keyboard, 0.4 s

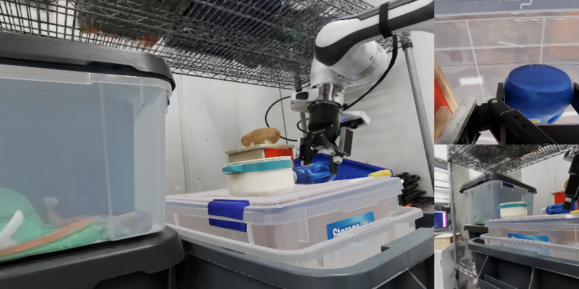R 240 13 612, -30 94 -17, 50 0 -87, 72. Camera 291, 1 -13 99, 100 9 0

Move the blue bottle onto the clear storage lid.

> r29 s1 i2 q1 l3 z15
